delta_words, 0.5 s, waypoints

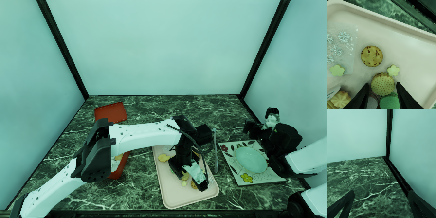R 436 457 438, 24 15 96, 97 2 -25, 94. L 80 556 248, 9 98 -15, -84 -1 -54, 51. Camera 580, 0 65 76, 100 1 0

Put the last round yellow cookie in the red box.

R right 0 tipaway 0 L left 3 down 7 away 1 tipaway 1 tipleft 1 close 1
